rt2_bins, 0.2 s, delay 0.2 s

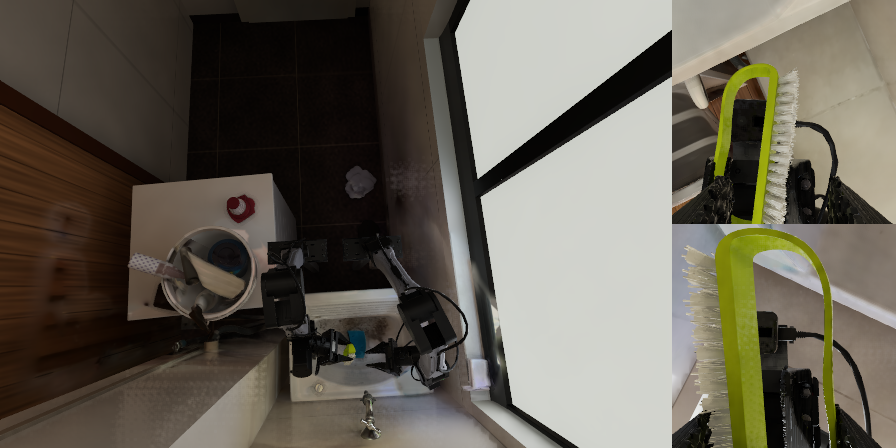R 340 31 145, 30 85 -43, -90 9 -44, 45. L 364 97 145, 10 -92 -38, 90 -8 43, 39. Camera 133 -2 1228, -20 1 -98, 5 100 0

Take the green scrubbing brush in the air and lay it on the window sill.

0 128 128 128 128 128 128 148 128 121 123 118 125 139 153
